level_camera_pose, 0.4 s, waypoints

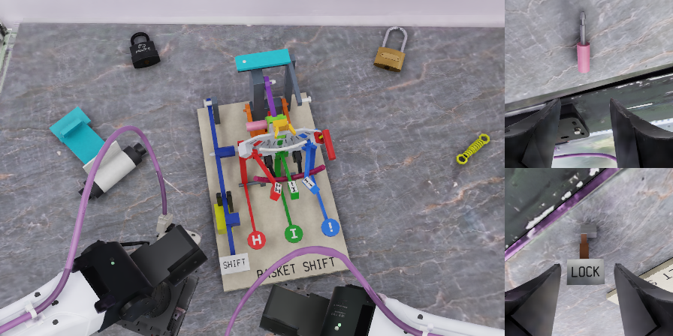R 107 808 84, -7 99 -10, -79 1 62, 52. L -157 791 104, 3 100 9, 94 0 -34, 48. Camera 868, -1 91 42, 100 1 0
R527702271493599490421501562052 L461698276503600509594500466048

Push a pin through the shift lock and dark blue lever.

R527696271493599489421501562000 L461698276503600509594500466047
